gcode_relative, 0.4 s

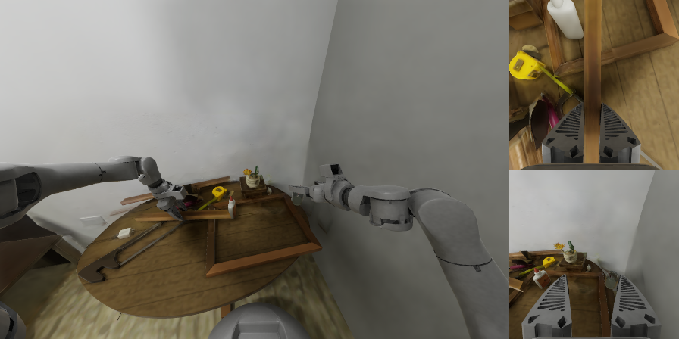R 545 -198 301, 83 21 -51, 24 -97 0, 119. L 560 401 90, 11 -16 -98, -99 4 -12, 39. Base. Camera 51 22 706, 84 -1 -54, -1 -100 0

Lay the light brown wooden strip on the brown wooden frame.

T1 G91 G1 X0.0 Y0.0 Z0.0 A0.0 B0.0 C0.0 S119.2
T2 G91 G1 X-36.4 Y-90.6 Z23.0 A-3.1 B4.4 C4.4 S28.0
